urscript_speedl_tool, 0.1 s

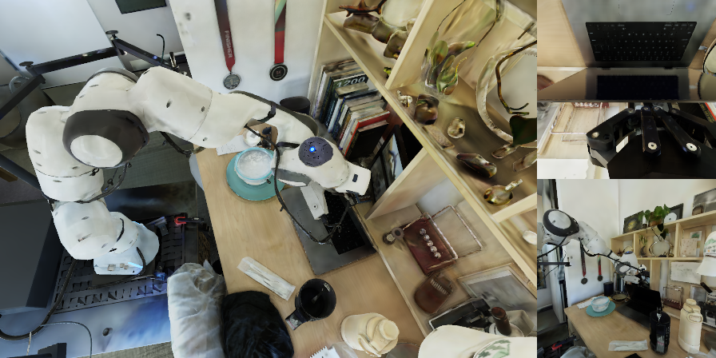R 261 730 371, 47 87 14, -31 2 95, 0. Camera 954, 0 86 50, 100 0 0

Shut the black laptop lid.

speedl(in_tool([0.100, -0.001, 0.021, -0.01, 0.08, 0.00]), a=5)
rq_move(255)
